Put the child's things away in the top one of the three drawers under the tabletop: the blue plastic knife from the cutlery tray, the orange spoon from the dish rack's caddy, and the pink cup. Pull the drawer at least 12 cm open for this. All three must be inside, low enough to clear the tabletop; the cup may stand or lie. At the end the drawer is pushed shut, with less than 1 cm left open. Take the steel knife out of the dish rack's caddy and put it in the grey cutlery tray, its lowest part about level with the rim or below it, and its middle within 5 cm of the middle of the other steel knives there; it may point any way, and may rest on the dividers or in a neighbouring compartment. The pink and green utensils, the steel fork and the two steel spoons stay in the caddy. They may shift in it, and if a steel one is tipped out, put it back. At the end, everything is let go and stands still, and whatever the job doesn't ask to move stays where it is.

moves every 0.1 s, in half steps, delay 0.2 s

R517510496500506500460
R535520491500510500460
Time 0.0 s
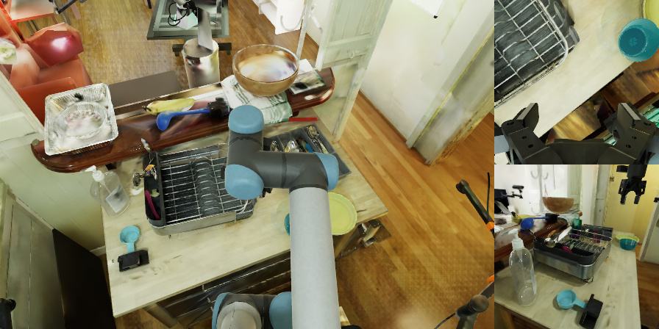C553 R501687368501600500594499466085

R569538485500520500460
R591550479500526500467
R614564474500532500482
R621570472500534502493
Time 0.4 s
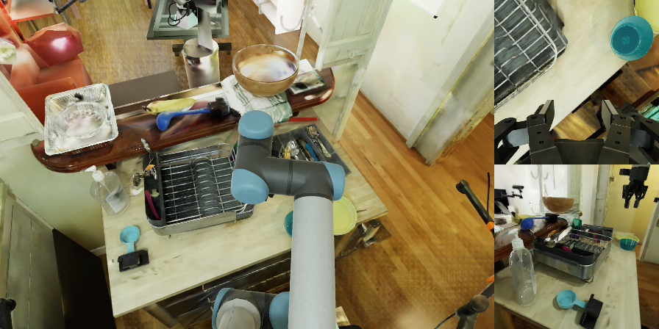C553 R506690367501600501592499461052

R626574469500536502500
R626572469498536502500
R624572468498536500500
R623572470498536502500
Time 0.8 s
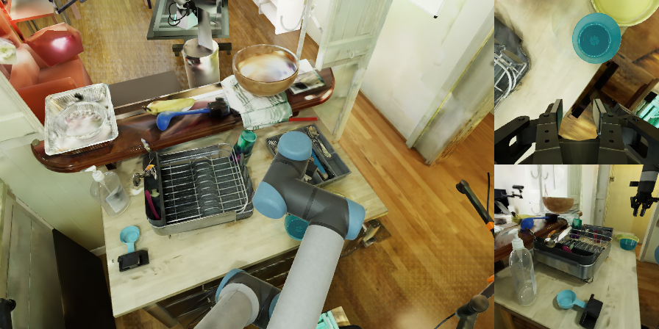C553 R531703362500600501580500440034

R622578468502534502500
R620580467501534504500
R612588466503530507500
R608592465504528511500
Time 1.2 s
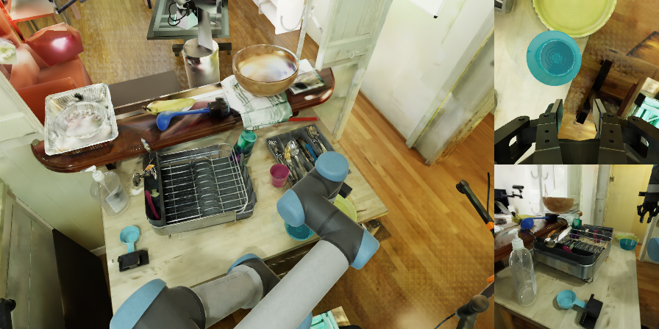C553 R553716357500600501565500424034

R599604463507520514500
R593608461508518518500
R582616461510514521500
R579618460511512523500
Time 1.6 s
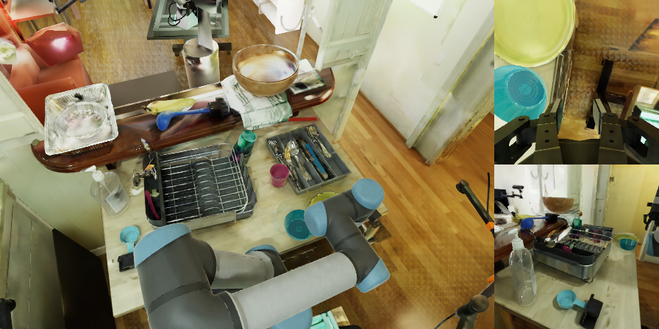C553 R573732351495600505552507415034

R563626467516506528500
R551630474521504533500
R515626495528498541500
R489618512533494546500
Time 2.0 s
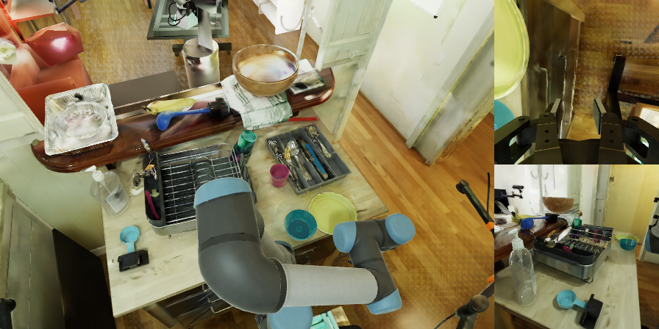C553 R588753345481597514544521413034

R456604531538488551500
R446596539540486552500
R439588544538486549500
R441584542536486549500
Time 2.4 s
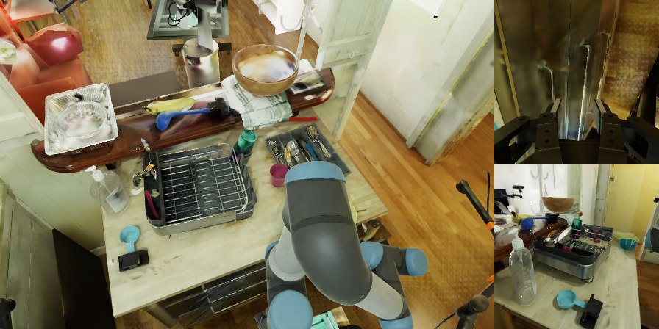C553 R587771346457586529538546420034

R454564533528490539500
R466546523521492527500
R483520511510496512500
R491510504505498505500
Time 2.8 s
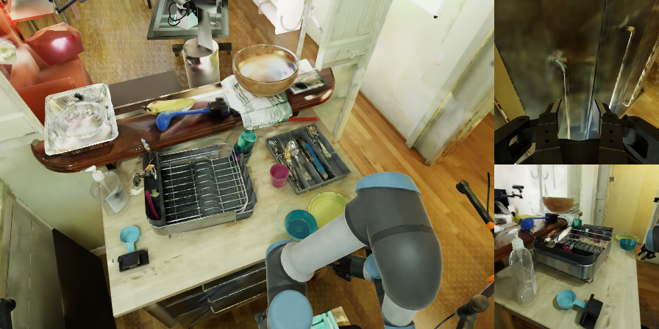C553 R577787354431559541526574438034

hold
hold
R496500501
R496500501
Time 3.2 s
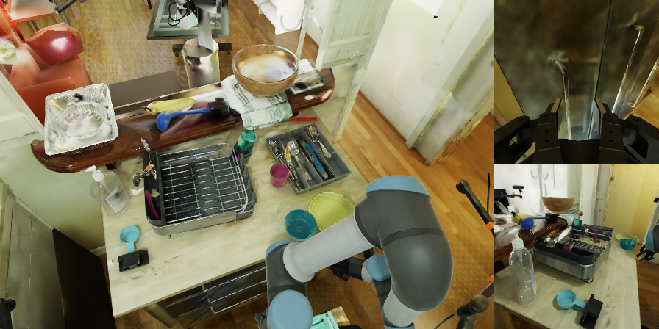C553 R576789355428555542524577440034

R496500501
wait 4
R470504506
R440508511
R440522530
R464534541
R484540546
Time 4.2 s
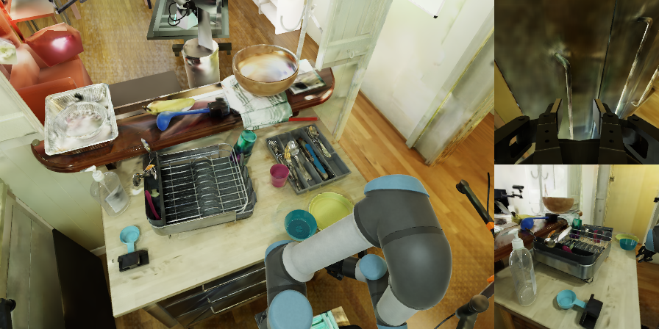C553 R569790357428555543523577441034

R487538540
R492528529
R495524521
R501512506
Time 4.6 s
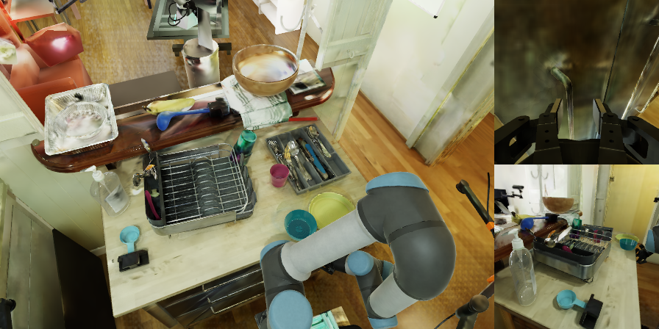C553 R565797364428555543523577441034

R507506495
R509500486498500500500
R512498484496500499500
R512498482494500499500
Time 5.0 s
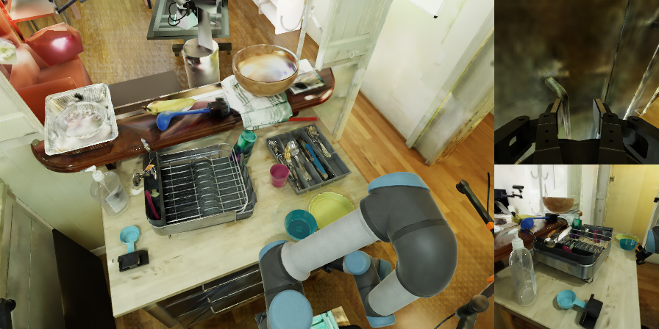C553 R564799365428555542523577441034

R515498479493500496500
R519498469491500494500
R521498462489500493500
R526498448485500493500
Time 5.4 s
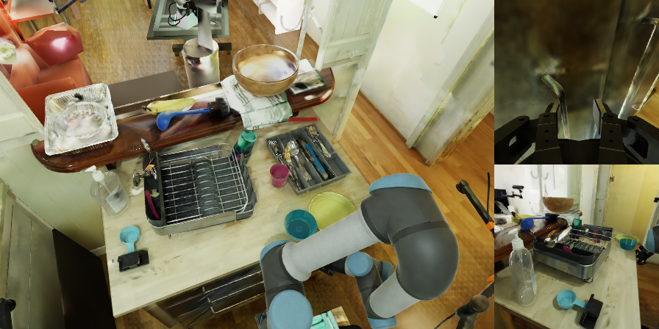C553 R565799362428556540523575438035

R530498441481500492500
R535498426478500489500
R537498418476500488500
R541498409474500488500
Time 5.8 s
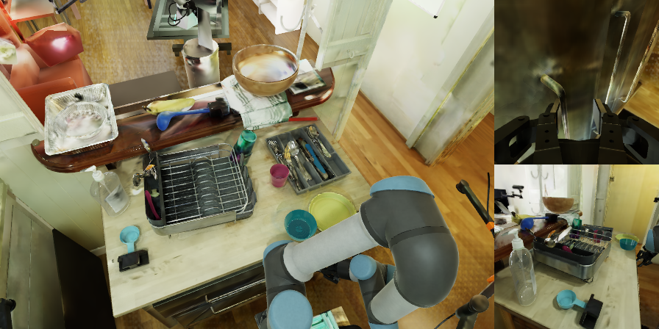C553 R569798353430562535526568431035

R541498407472500488500
R541498409474500488500
R538496414474500488500
R533496427480500489500
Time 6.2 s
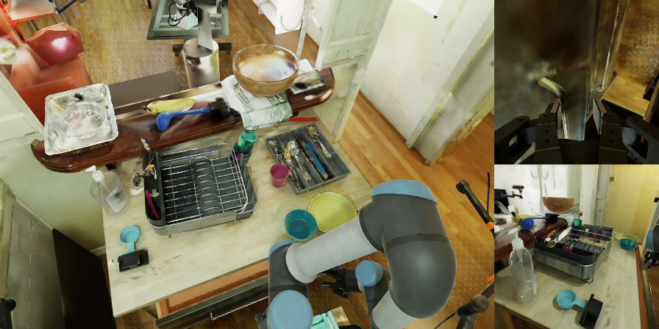C553 R575798337434571524530554422035

R528496439481500492500
R522498456487500493500
R518498465489500495500
R513498480495500495500
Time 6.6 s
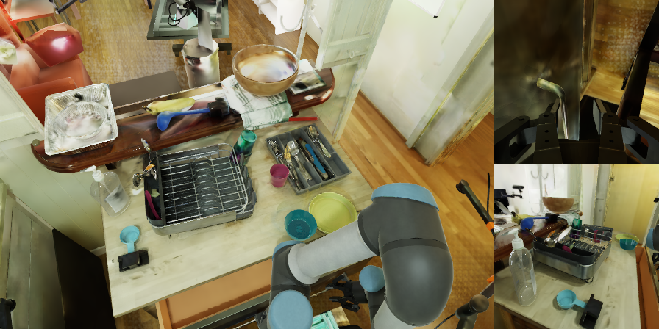C553 R580798325438577515533543416035

R508498490
R507498497
R505498497
R505498497
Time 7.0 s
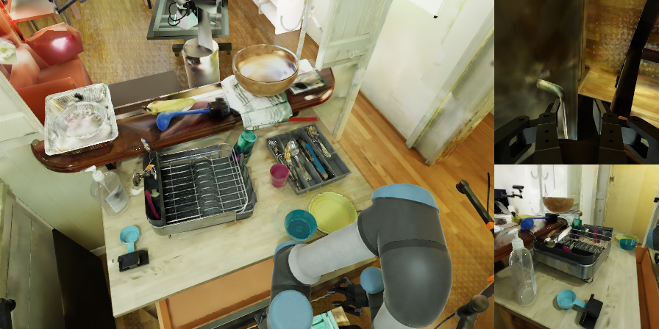C553 R581798322439578512534540415035

R505500497
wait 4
R509480498
R515460495
R531442497494504488500
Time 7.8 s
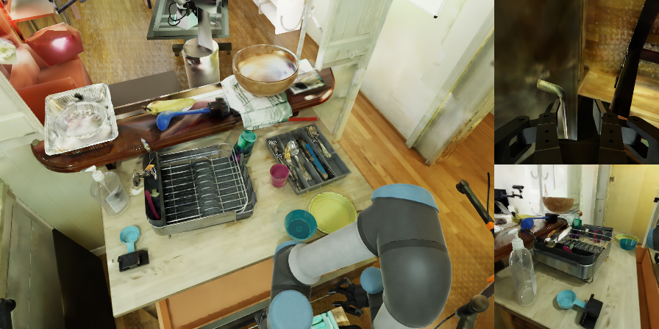C553 R582797322440579512534539414035

R543440501491506475500
R557426513484512453500
R563416522482514441500
R545392539480518434500
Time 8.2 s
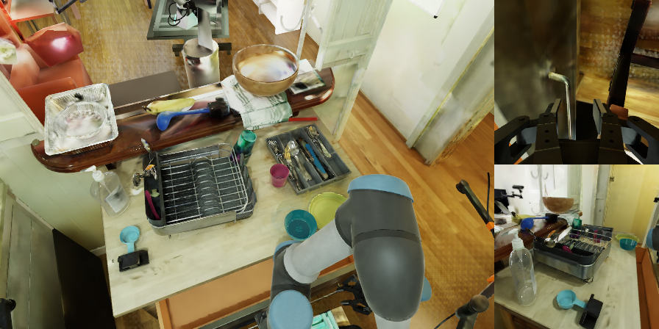C553 R588788321448585510535532412035

R524380550483520437500
R496376571489508450500
R486384583492496461500
R473398603496474481500
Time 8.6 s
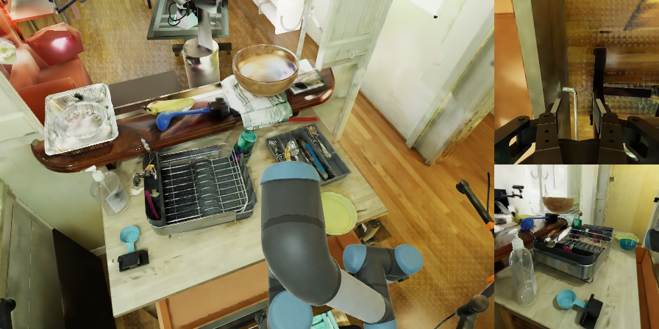C553 R596768328486599503533508406034

R469408612498464489500
R466426626497450495500
R467438630495446493500
R469456639494438488500
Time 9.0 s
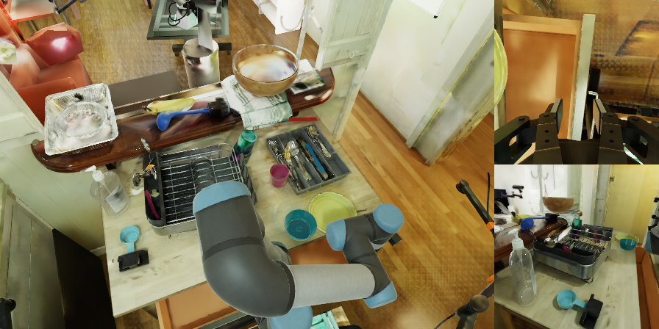C553 R592749346500600500548500412034

R471466641493436484500
R472480645492432480500
R474486646490432479500
R476490646490432479500
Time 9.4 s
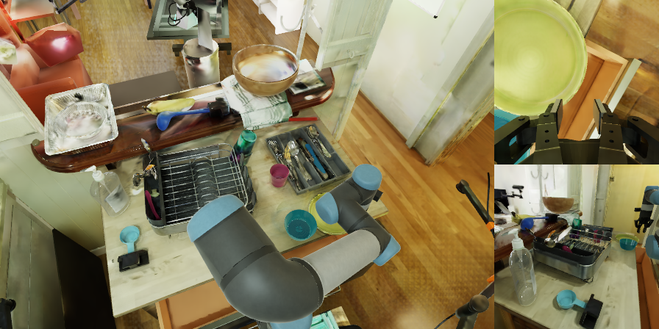C553 R587741371509600498577491437034

R476490646491432477500
R476492646491432477500
R475492648491430477500
R474498646492436480500
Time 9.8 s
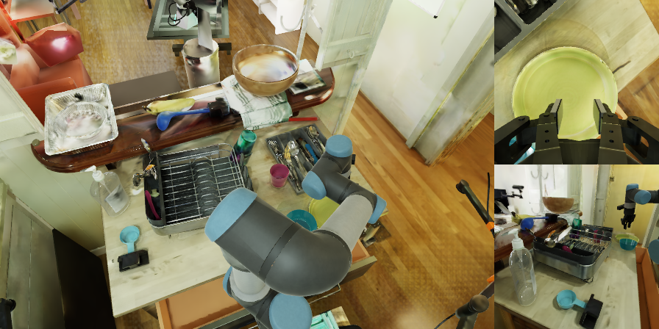C553 R584738398524597500594476475034

R473504641492440480500
R471516629496452483500
R471524621496458483500
R472536608501470488500
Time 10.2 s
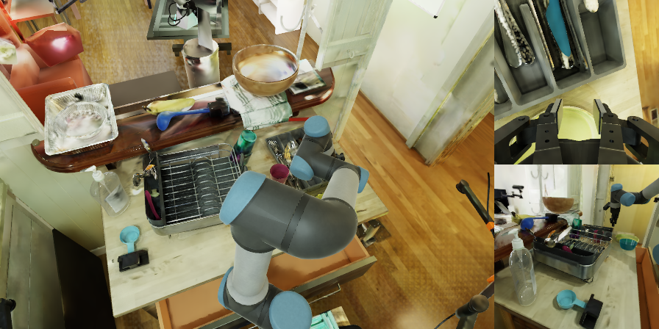C553 R580737424536593508592463513034

R471542604501476488500
R476538579502484492500
R478532561499488494500
R488518528498494498500
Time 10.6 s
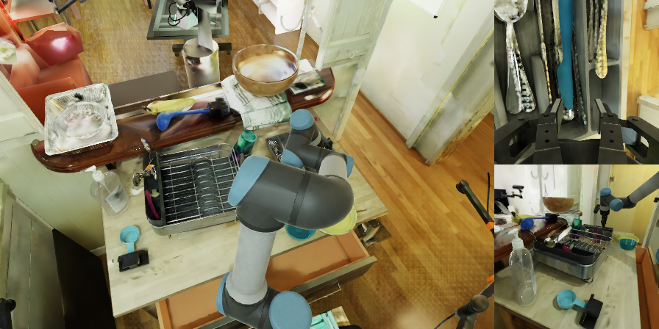C553 R575742443542589516584455530034

R491512512
R496506501
R496506501
R496506501
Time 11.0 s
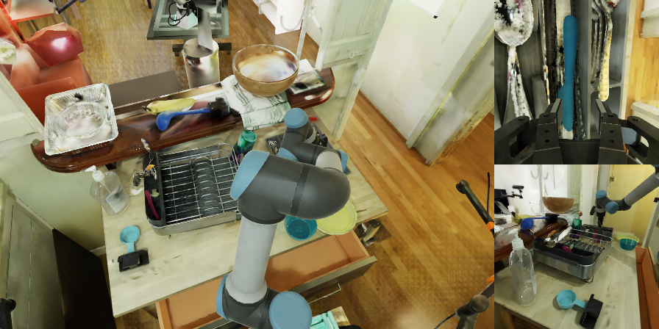C553 R573745449544588517582453533034

R496506499
R498504500
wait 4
R497516514500500500484
R493530529500500500484
R493540539502500500486
R494538538
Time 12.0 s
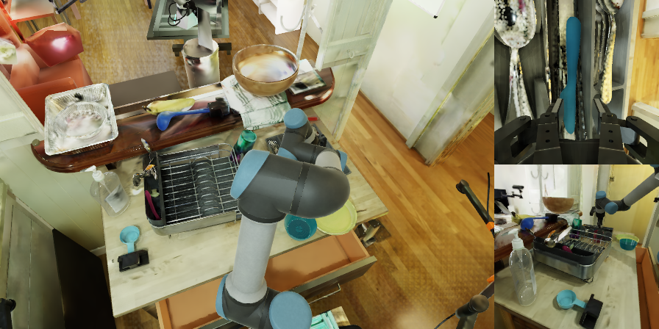C553 R573747450543589517582453533026

R501532525
R507526516
R508518508
R509514506
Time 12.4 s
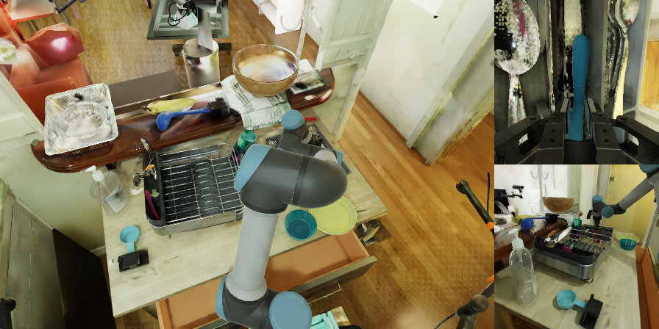C553 R572754456543589517582454533018

R507508504
R507506504
R505506503
R505506503
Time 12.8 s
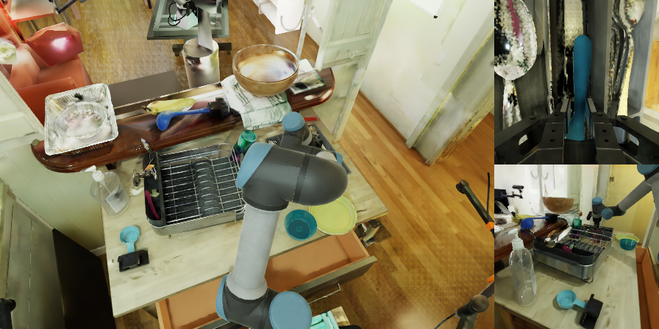C553 R573756457543589517582454533018

R506502501
R504500501
R504498501
hold
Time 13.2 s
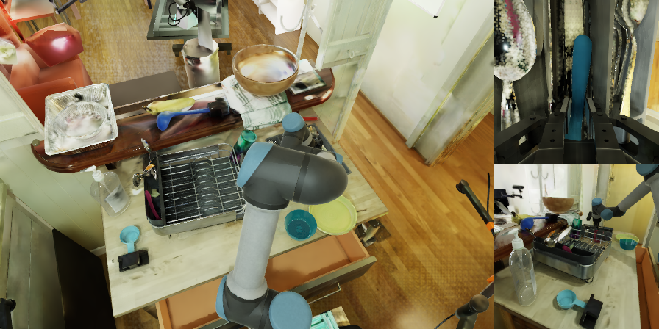C553 R573757457543589517582454533018

hold
hold
hold
hold
